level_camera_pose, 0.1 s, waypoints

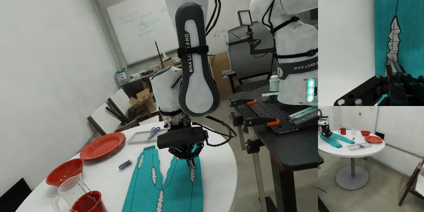R -12 413 554, 1 100 1, -98 1 19, 1. Camera 439, -10 30 95, 95 30 0
R497603389501600501402501519001

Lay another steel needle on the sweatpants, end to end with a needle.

R497602389500600500402500518000
